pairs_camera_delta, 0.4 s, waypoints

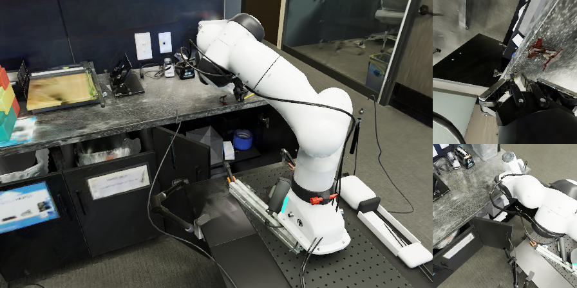R 113 -222 1560, 25 60 76, -75 -38 55, 26. Camera 1097, 0 -82 -57

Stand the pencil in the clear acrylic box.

position x=+2 y=+2 z=-4 rotation rx=-0.5 ry=-0.4 rz=+0.1 grip=-26
